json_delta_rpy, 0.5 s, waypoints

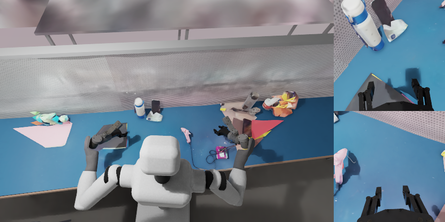R 432 -369 179, 64 41 -65, 57 -82 4, 41. L 386 320 183, 65 -45 -61, -67 -72 -19, 72. Camera -181 -12 1388, 52 2 -85, 5 -100 1

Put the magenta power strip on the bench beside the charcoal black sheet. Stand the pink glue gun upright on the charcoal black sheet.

{"right": {"position": {"x": -34.7, "y": -38.3, "z": -23.1}, "rotation": {"roll": -5.4, "pitch": 4.9, "yaw": 21.3}, "grip": 0.55}, "left": {"position": {"x": 88.0, "y": -155.7, "z": -17.6}, "rotation": {"roll": 13.7, "pitch": 0.9, "yaw": -27.7}}}
